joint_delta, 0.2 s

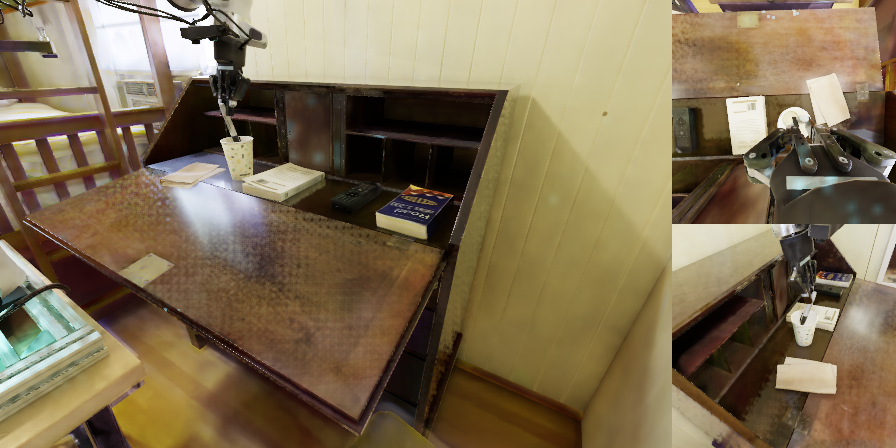R joints 49 28 -55 -100 21 100 -11, 566 30 188, -27 0 -96, 1 100 -1, 19. Camera -11 -696 307, 74 49 -46, 55 -83 0

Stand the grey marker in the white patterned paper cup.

R490517517467517560472481
